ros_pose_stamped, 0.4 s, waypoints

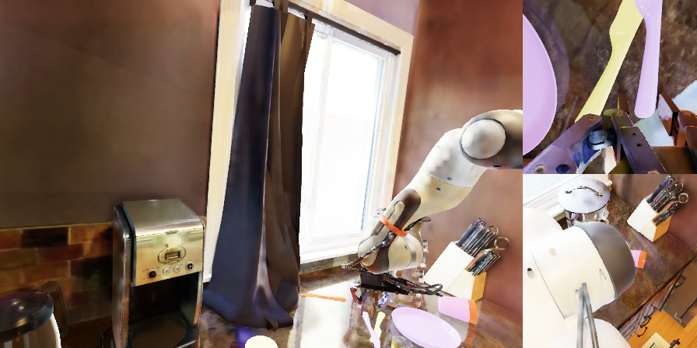R 517 -158 18, 6 -7 -100, 69 72 -1, 34. Camera 50 619 538, 84 -54 -10, -54 -84 8
pose: {position: {x: 0.5169, y: -0.1575, z: 0.0181}, orientation: {x: 0.373, y: 0.927, z: -0.022, w: 0.039}}
gripper: {position: 0.0341}

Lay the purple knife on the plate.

pose: {position: {x: 0.5241, y: -0.1566, z: 0.0103}, orientation: {x: 0.373, y: 0.927, z: -0.021, w: 0.037}}
gripper: {position: 0.0335}
